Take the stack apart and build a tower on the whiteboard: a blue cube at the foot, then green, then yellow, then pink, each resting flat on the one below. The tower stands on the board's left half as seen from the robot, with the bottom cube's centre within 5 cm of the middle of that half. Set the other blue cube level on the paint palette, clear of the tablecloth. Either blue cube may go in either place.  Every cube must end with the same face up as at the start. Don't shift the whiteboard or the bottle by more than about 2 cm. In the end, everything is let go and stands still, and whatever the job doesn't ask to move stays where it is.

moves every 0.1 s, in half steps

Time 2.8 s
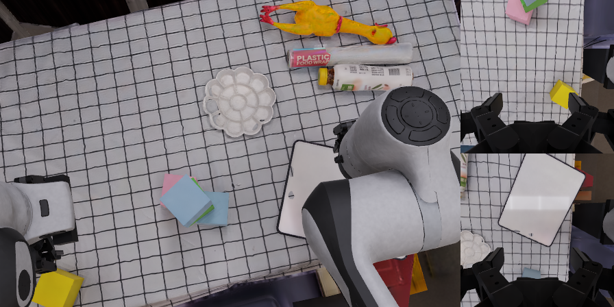C578 R549700284503600498520497402085e572611170 L427696263499600501520501402085e449612146

R488502499503498503500
R474502498504494507500
R440506492503486505500
R416508491500482502500
R387512490500478500500
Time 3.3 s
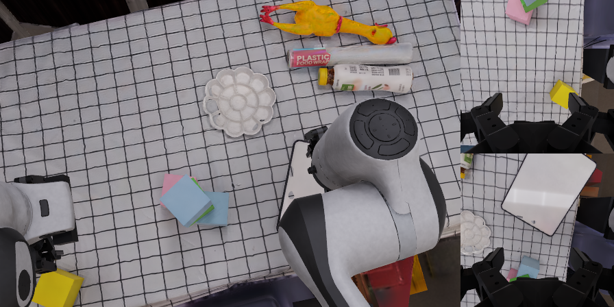C578 R536701282500600500532500405085e573611171 L427696263499600501520501402085e449612146

R381514493500476500500
R377512490500476500500
R377512490498476500500
R377512490498476500500
R377516492500474500500
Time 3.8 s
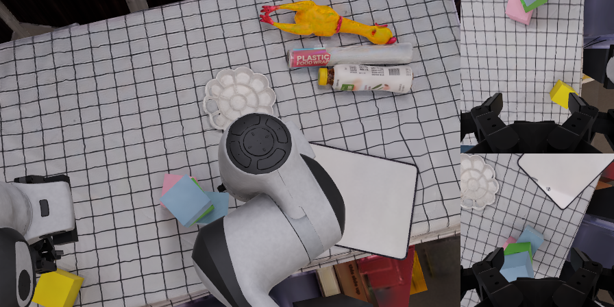C578 R504704279500600500553500415085e569606185 L427696263499600501520501402085e449612146

R381520491500476500500
R385524490500476500500
R409532495498482500500
R427536497500486500500
R465532502500492500500
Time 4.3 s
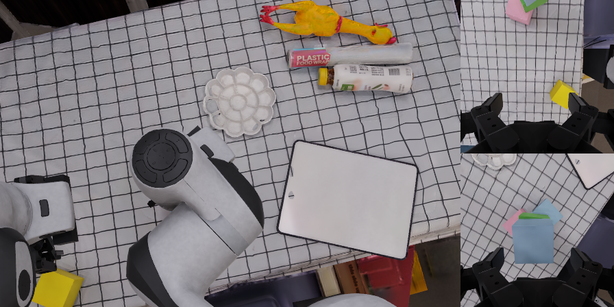C578 R480712277500600500567500426085e560604199 L427696263499600501520501402085e449612146

R482524500
R498510500
R498504500
hold
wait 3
R500514502
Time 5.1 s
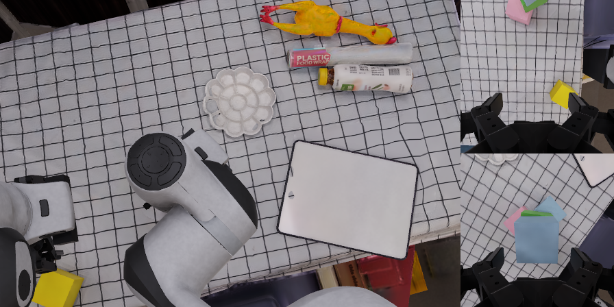C578 R478714277500600500568500427085e558604202 L427696263499600501520501402085e449612146

R500530502
R500556502
R500570502
R500560502
R500542502
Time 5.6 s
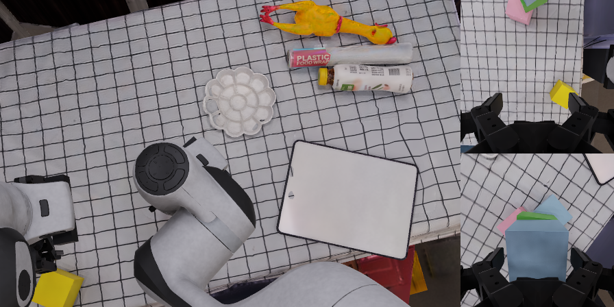C578 R478728277500600500568500427085e554605208 L427696263499600501520501402085e449612146

R500520502
R500514500
R502508500
hold
hold
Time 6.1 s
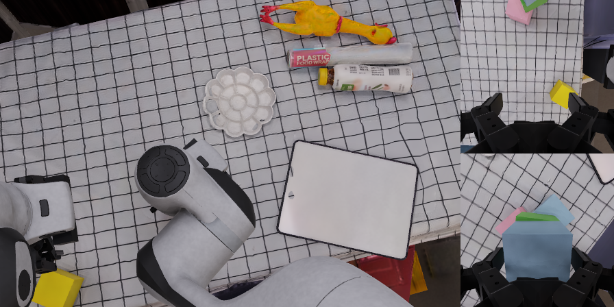C578 R478730277500600500568500427085e553605210 L427696263499600501520501402085e449612146

hold
R501500502500498500460
R502498500500498500460
R500498500500500500460
R500498500500500500460
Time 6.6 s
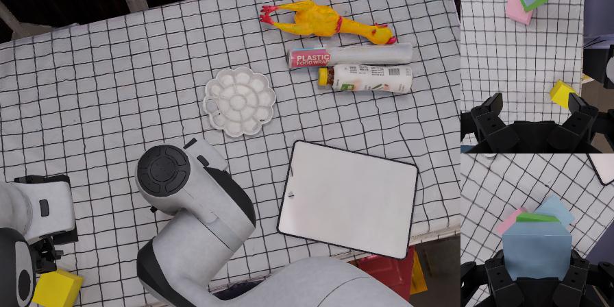C578 R478730277500600500568500427066e554605209 L427696263499600501520501402085e449612146

R500490500500500500460
R500482500500500500460
R512462501500500500460
R527450500
R560462506
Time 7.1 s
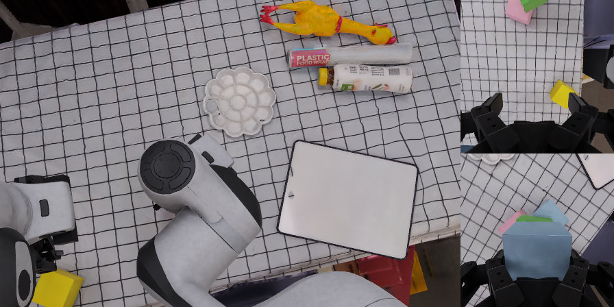C578 R482722278500600501568500427065e557604204 L427696263499600501520501402085e449612146

R585482507
R610514511
R620522512
R624534513
R624538513
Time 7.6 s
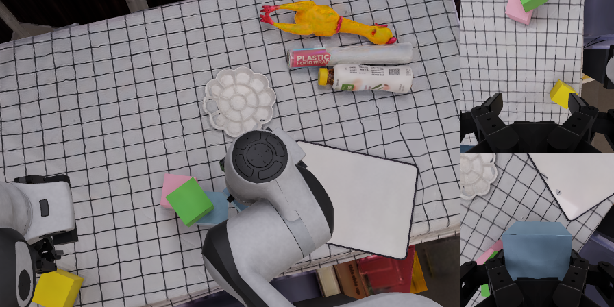C578 R512726281500600500568500427065e565604193 L427696263499600501520501402085e449612146

R620542516
R620544516
R612552514
R606560512
R584568511
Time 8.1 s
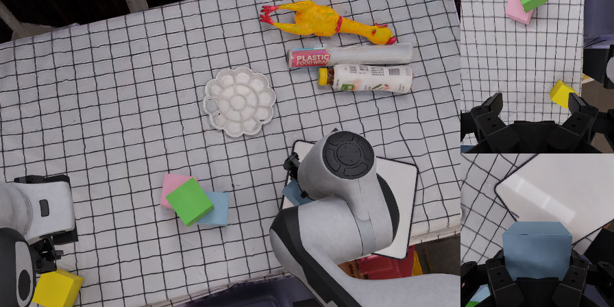C578 R541740284500600500568500427065e567604196 L427696263499600501520501402085e449612146

R567572512
R541574510
R529574507
R513554505
R505534503
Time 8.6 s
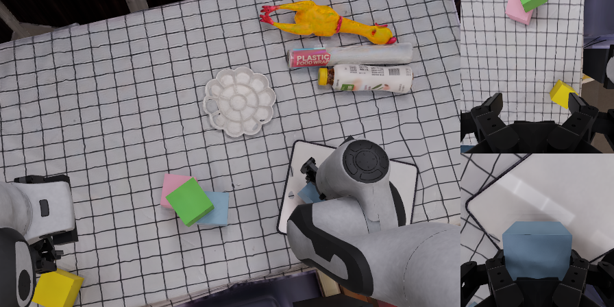C578 R550757285500600500568500427065e563605215 L427696263499600501520501402085e449612146

R499510504
hold
hold
hold
R498512500
R498522500
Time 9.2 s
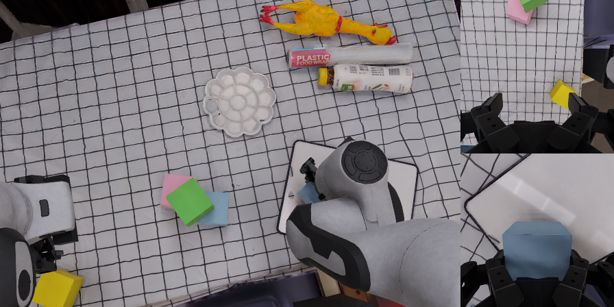C578 R550759285500600500568500427065e563605218 L427696263499600501520501402085e449612146

R500528502
R501524502
R500514502
R500508500
hold
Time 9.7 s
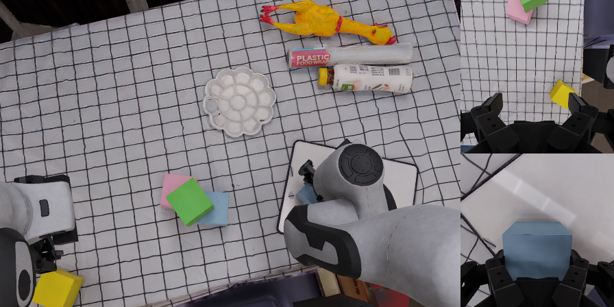C578 R550763285500600500568500427065e561607224 L427696263499600501520501402085e449612146

hold
hold
hold
R500502502500500500520
R500500502500500500520
R500500502500500500520
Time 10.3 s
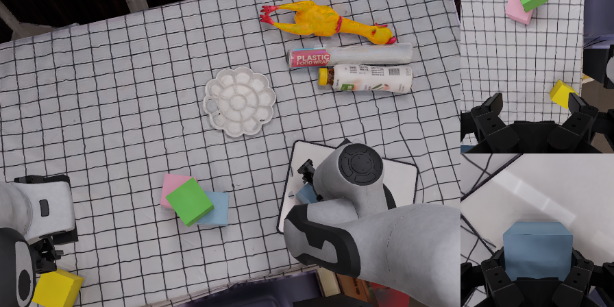C578 R550763285500600500568500427077e561607224 L427696263499600501520501402085e449612146

R500498500500500500513
R500486498
R500472498
R497444497
R493428496
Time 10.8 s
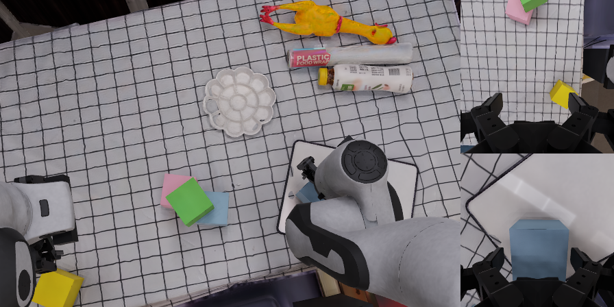C578 R550756285500600501568501427085e563605216 L427696263499600501520501402085e449612146

R460426495
R429434489498504500500
R392446487498506500500
R381446489498506500500
R378452488500508498500
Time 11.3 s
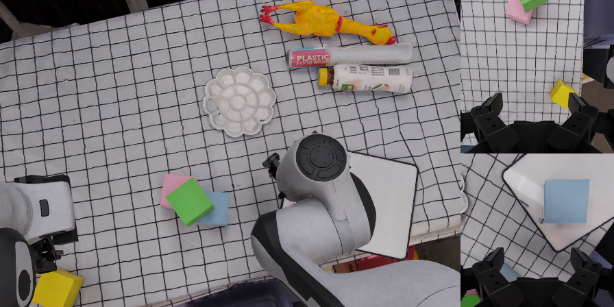C578 R527740283499600500566501424085e564604200 L427696263499600501520501402085e449612146

R378456488500508498500
R378460488500508498500
R375462489498508500500
R377468492498506500500
R379472490498506500500
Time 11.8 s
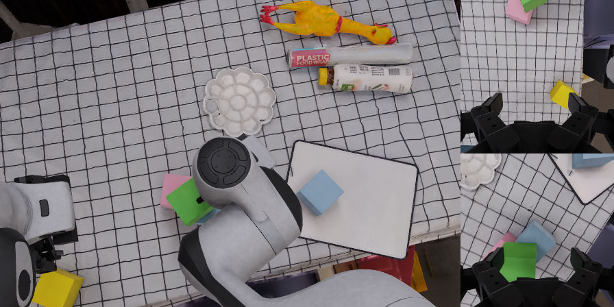C578 R494730280499600500561501421085e559604203 L427696263499600501520501402085e449612146

R401488493499506498500
R417500495500506498500
R455516500
R479522501
R500514502
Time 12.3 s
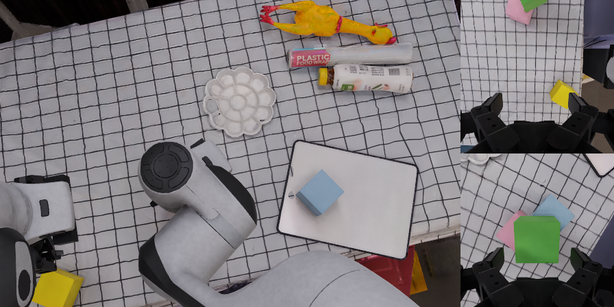C578 R479732278500600500559500419085e553605211 L427696263499600501520501402085e449612146

hold
R502496500
hold
hold
hold
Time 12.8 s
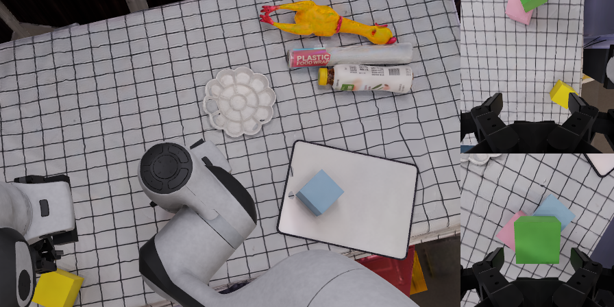C578 R479732278500600500558500419085e552605211 L427696263499600501520501402085e449612146

hold
hold
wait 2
R500514502
R500528502
R498554501
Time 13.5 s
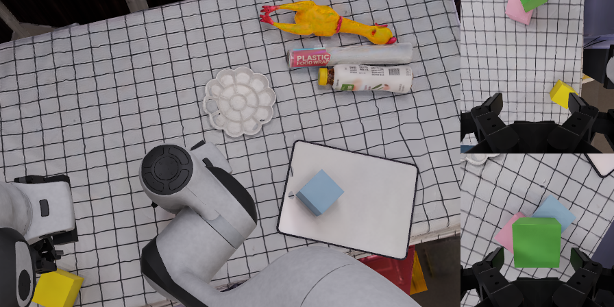C578 R479735278500600500558500419085e551606213 L427696263499600501520501402085e449612146

R498570501
R498560501
R497542503
R499518504
R500512502
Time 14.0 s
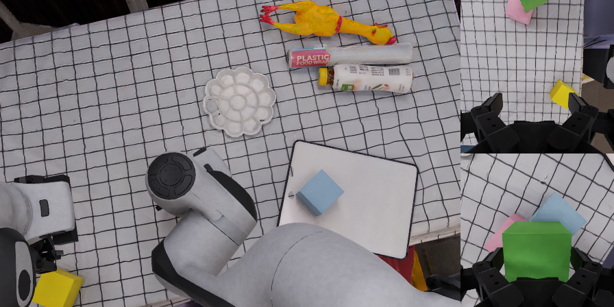C578 R479746278500600500558500419085e547608221 L427696263499600501520501402085e449612146

R500508502
R500504502
hold
hold
R500500502500500500460
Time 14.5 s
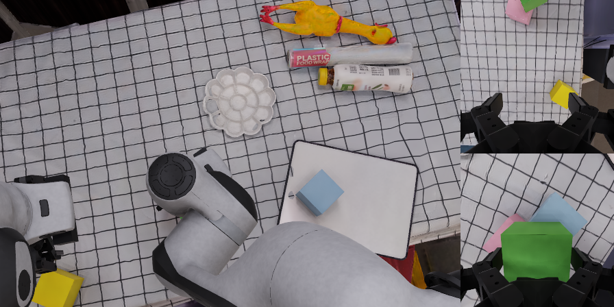C578 R479747278500600500558500419085e547608222 L427696263499600501520501402085e449612146

R500500502500500500460
R498500501500500500460
R498500500500500500460
R500492500498500500460
R500482500498500500460
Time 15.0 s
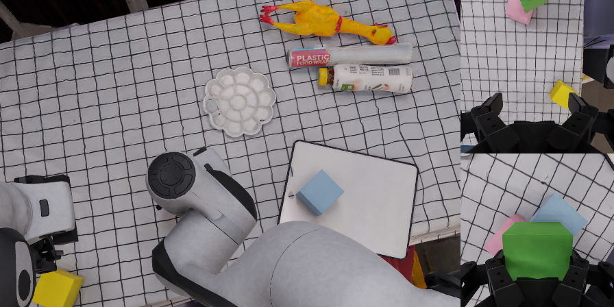C578 R479746279500600500558500419065e548608221 L427696263499600501520501402085e449612146

R524464502500498500460
R549452503
R595460506500496500490
R619474507498494500490
R635490509500494502490
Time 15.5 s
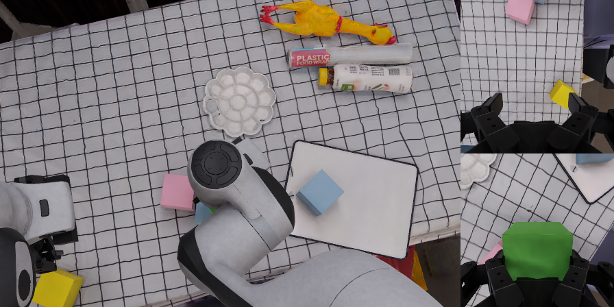C578 R499738281501600500561499421065e557604208 L427696263499600501520501402085e449612146

R633492511500494502490
R629494510500492502490
R631496510500492500490
R631500510500494500490
R629502510500494500490
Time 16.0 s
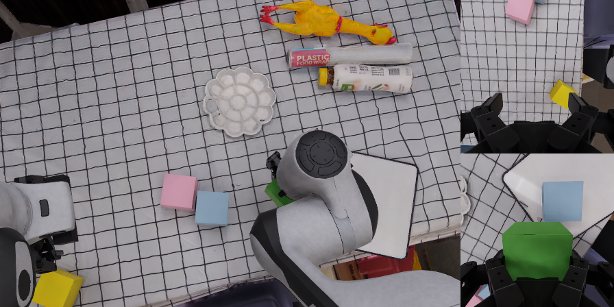C578 R533737283500600500566499425065e566604196 L427696263499600501520501402085e449612146

R606506511500494500490
R588510508502494500490
R551514504
R531516501
R508508502
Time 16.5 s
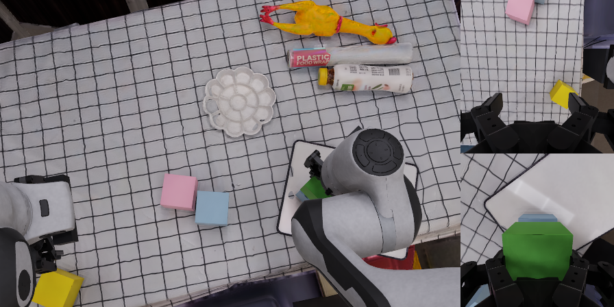C578 R550740285500600500568500427065e568604195 L427696263499600501520501402085e449612146

R503502503
hold
hold
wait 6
R502512500
R502524500
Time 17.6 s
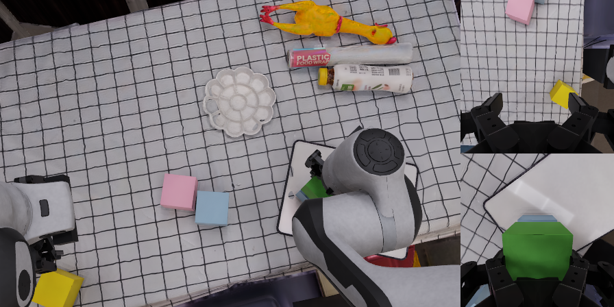C578 R550741285500600500568500427065e568604196 L427696263499600501520501402085e449612146

R502530500
R500526502
R500514502
R500510502
R500506502
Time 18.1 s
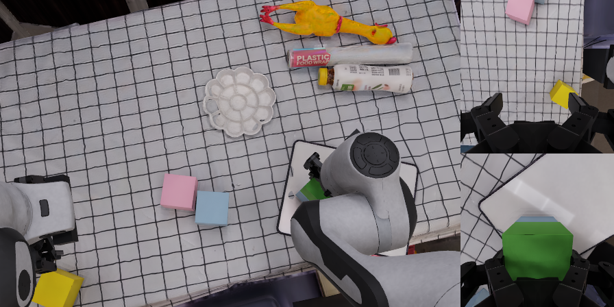C578 R550746285500600500568500427066e567604201 L427696263499600501520501402085e449612146

hold
hold
hold
R500500502500502500519 L497506497498502500500
R500500502498502500519 L496510493498504500500
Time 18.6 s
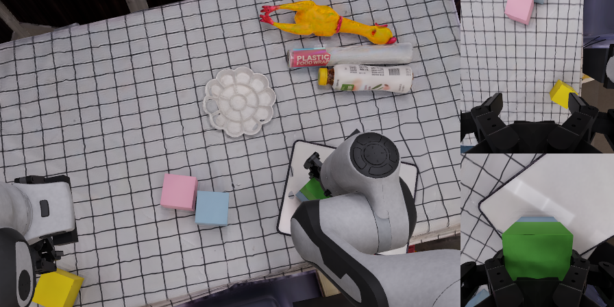C578 R550746285500600500568500426069e567604202 L427696263499600500519501402085e449612146

R498500500498500500519 L488524483498508500500
R498500500500500500513 L483534477500512498500
R498484500 L475552467500516498500
R500472498 L470560462500520500500
R499448498 L467568457500522500500
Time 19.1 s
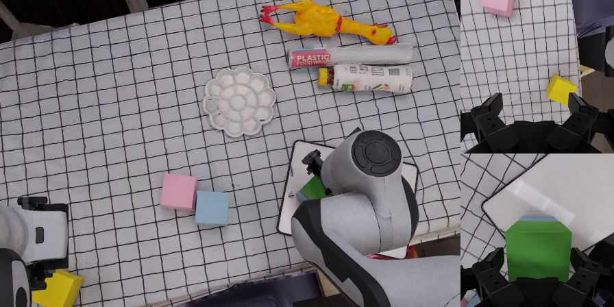C578 R550742285500600501568500426085e567604198 L422708255500600499505499400085e448613143

R497438497 L467568457502524500500
R470448495498512500500 L465568455502524500500
R445468489498522500500 L465568455502524500500
R407494484498530500500 L467570457502524500500
R393502485500538500500 L467570457502522500500
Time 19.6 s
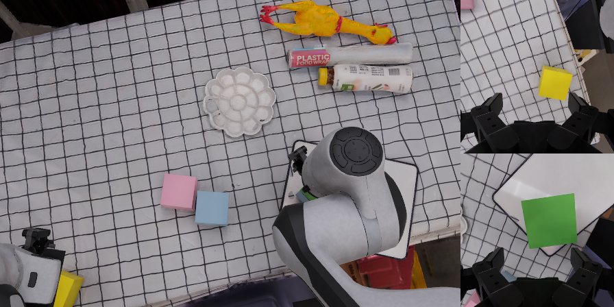C578 R537733283500600500553500415085e567605190 L413726244500600500483500402085e446616139

R382512485498542500500 L468572460500522500500
R384518485498542500500 L468574462500522498500
R386524486500542500500 L476572470502520499500e228650381
R386524486500542498500 L479580466502520499500e250692374
R389530484500540498500 L480594464500518498500e298678406
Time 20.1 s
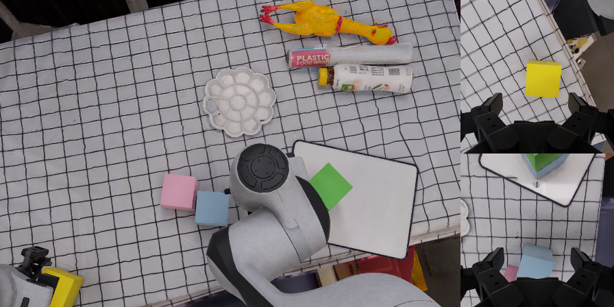C578 R507738279500600500516500401085e559604202 L407736236500600500470500405085e422628127

R390534487500538500500 L486602474500514498500e344644445
R414540492500530500500 L497582487500510500500e394598477
R436542493500524500500 L499552496e444550495
R467534501500514500500 L496516499
R485526501 L492500498
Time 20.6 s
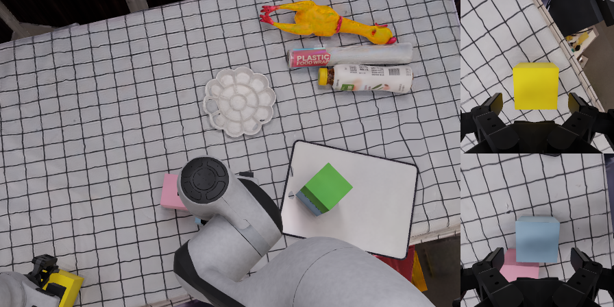C578 R490748276500600500495500400085e551606217 L406748234500600500465500406085e404645121

R498512500
hold
hold
hold
R498512500500502498500 L502514500
R500526500 L502526500
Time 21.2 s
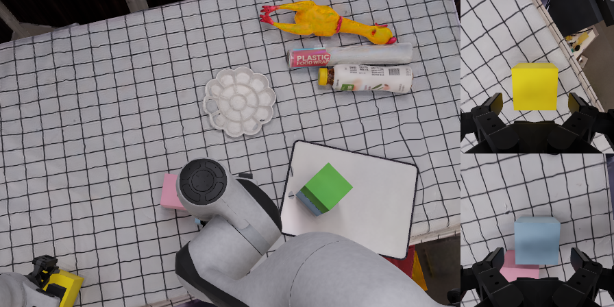C578 R490749276500600500494500400085e550607218 L406749234500600500465500406085e404645121

R500552502 L501550502
R501568504500504502500 L501564502
R501560504 L499558504
R500542502 L499542506
R496518501 L497522503
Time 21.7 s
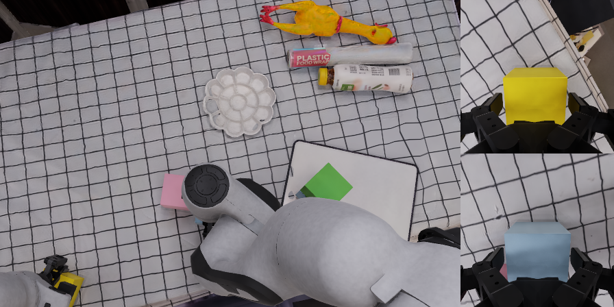C578 R490763277500600499492499400085e546611232 L406761234500600500465500406085e395641131

R496512499 L498516500
R500508502 L498506501
R501504502 L498504501
hold
hold
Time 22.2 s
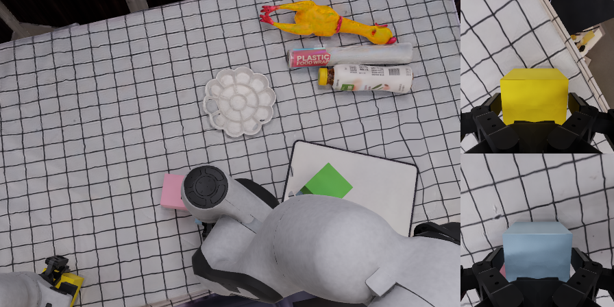C578 R490764277500600500492500400085e545612234 L406763234500600500465500406085e394642132

hold
R500500500500498498460 L500500502500500500460
R500500500500498498460 L500500502500500500460
R500500500500500500460 L500500500500500500460
R500500500500500500460 L500500500500500500460
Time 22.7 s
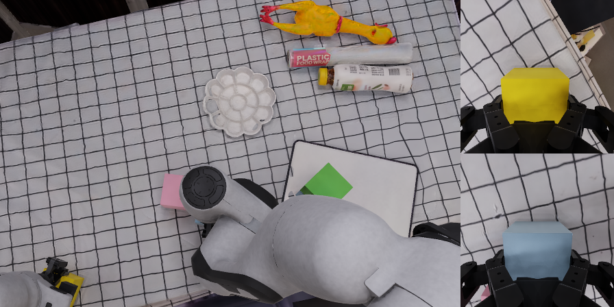C578 R490764276500600500493500400065e545612233 L406763234500600500465500406066e394641132

R500490500500500500460 L500490500500500500460
R500480500500500500460 L500482500500500500460
R500448500500500500460 L518462504500502500460
R501424496 L535448508500506500490
R502408499 L569440520500512500490
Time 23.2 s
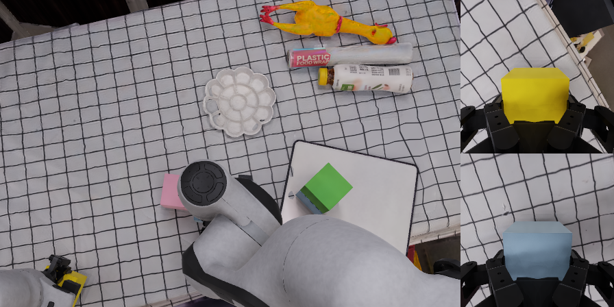C578 R490753277500600501492501400065e549608224 L411756236500600500462500408065e394645131

R502412499 L590442529500514500490e386736486
R507436522 L616446539500516498490e358728553
R510454544 L625450544501518502490e375598621
R519482578 L621454545501518504490e402462664
R524498598 L603460543499518504490
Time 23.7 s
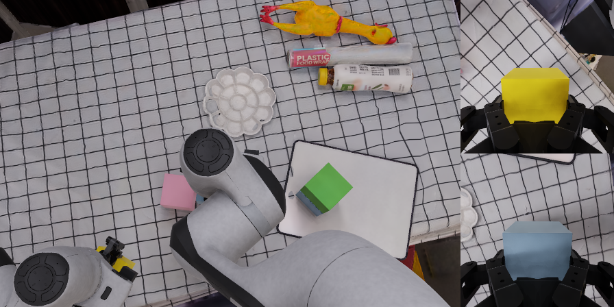C578 R493739288500600501492501400065e552606216 L440744245500600500447500415065e369672150

R528520617 L603458545500516500490
R528528626 L612460541498516500490e474456681
R527534630 L614460541500516502490e500440683
R525536629 L611458544500516502490
R527540623 L607460543500516500490
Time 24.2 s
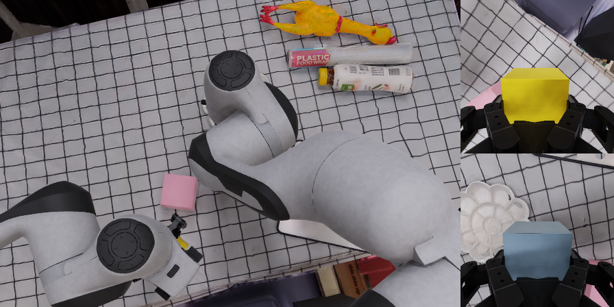C578 R501748321500600500492500400065e551614241 L469734256500600501434501425065e367657193

R525540621 L603464541498516500490
R521538602 L588470535498514501490
R515536584 L574476528498512501490e556456579
R508526547 L543486518500506500490e536470539
R504520526 L522490511500504498490
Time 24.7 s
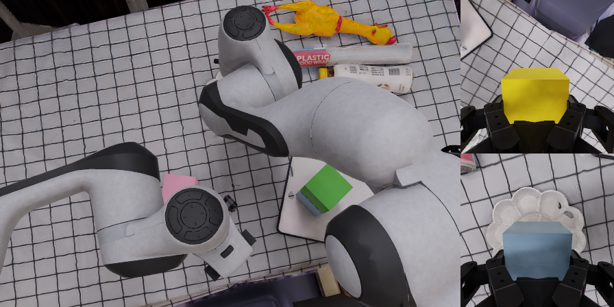C578 R506757342500600500492500400065e551625257 L489728263500600501427500432065e379648217

R501508506 L504496501
R499502504
hold
hold
hold
hold
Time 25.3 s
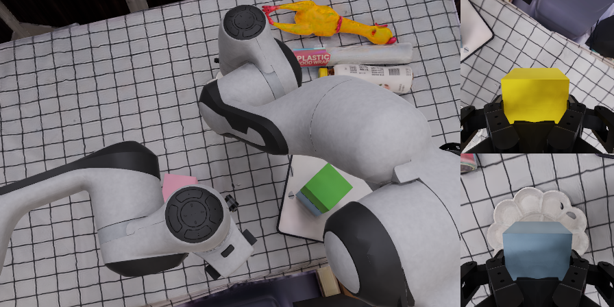C578 R506757342500600500493500400065e551626258 L489727263500600500426500432065e379648217

hold
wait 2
R498512500
R498522500
R500528500
R501522502
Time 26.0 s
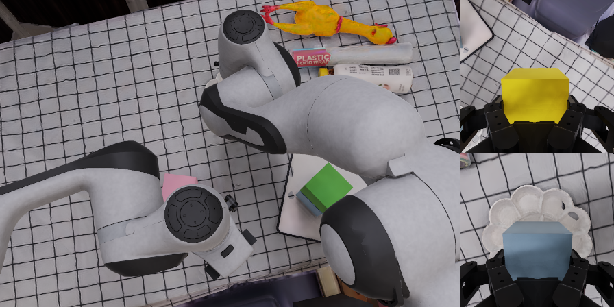C578 R506762342500600500493500400065e550628260 L489727263500600500426500432065e379648217

R500512502
R498506501
hold
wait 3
Le511472490
Le522448478
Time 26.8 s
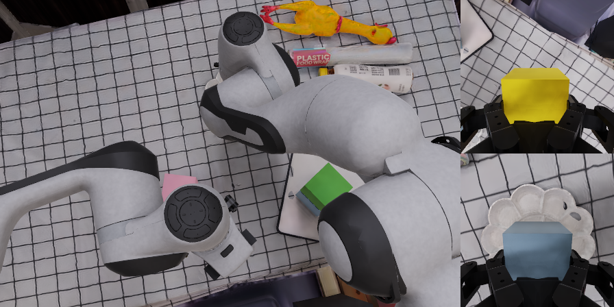C578 R506763342500600500493500400065e550629261 L489727263500600500426500432065e380647216

Le532428467
Le534430467
Le536436467
Le544432463
Le551424458
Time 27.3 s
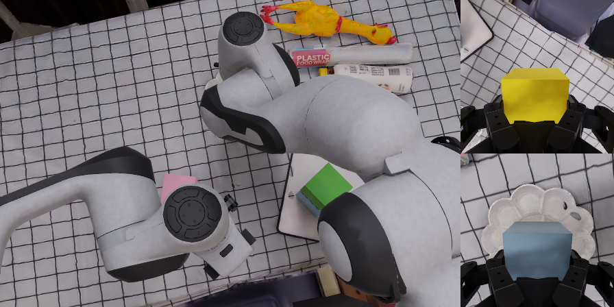C578 R506763342500600500493500400065e550629261 L489727263500600500426500432065e386633209

Le557426458
Le559430456
Le562434455
Le566436454
Le570438455
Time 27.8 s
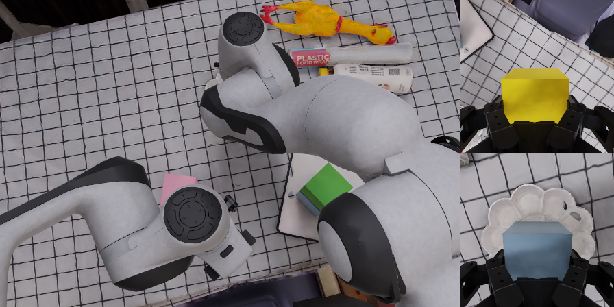C578 R506763342500600500493500400065e550629261 L489727263500600500426500432065e397621200

L501504502e574442454
L500504502e576446454
L500504500e578452455
L500506500e581456453
L502506500e584460456
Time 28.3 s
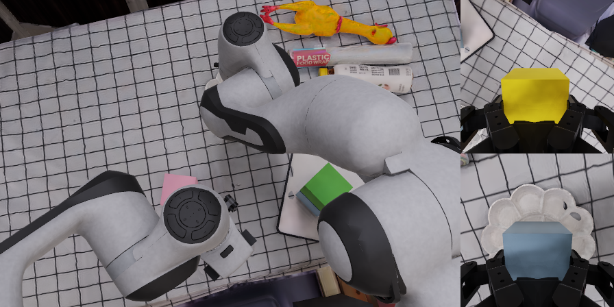C578 R506763342500600500493500400065e550629261 L489726263500600500426501432065e409611191

L500508500e587464455
L500506498e582470456
L500508500
L500508500
L502508499
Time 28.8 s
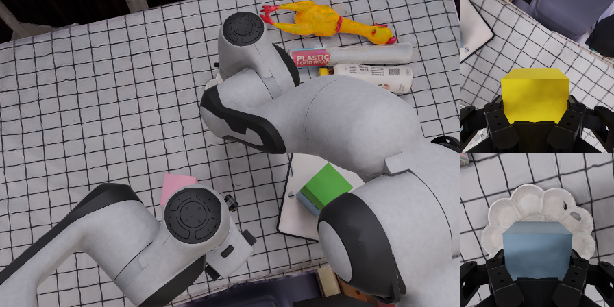C578 R506763342500600500493500400065e550629261 L489727263500600500426500432065e419607185

L500506500
L500504500
hold
hold
hold
